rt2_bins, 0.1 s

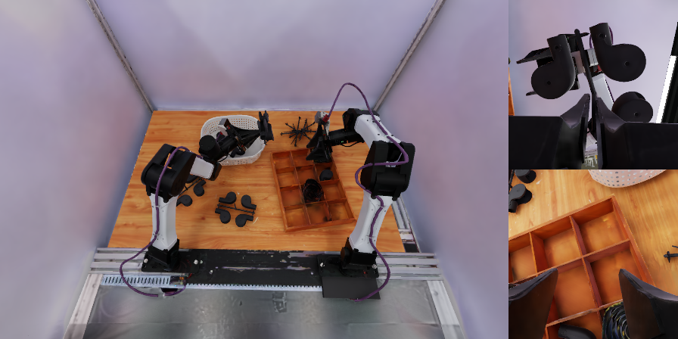R 407 -194 128, 4 91 -42, 97 -13 -21, 66. L 429 13 212, 56 -80 22, 5 29 96, 4. Camera -110 -2 853, 51 3 -86, 2 -100 -2

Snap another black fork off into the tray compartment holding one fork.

0 131 139 130 143 130 126 62 128 128 128 128 128 128 255
